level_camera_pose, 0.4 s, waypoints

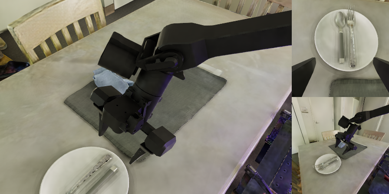R -59 442 298, -45 84 -31, -75 -16 65, 86. Camera 569, 0 71 70, 100 0 0
R485611325455584469425484565086

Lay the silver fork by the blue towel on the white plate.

done
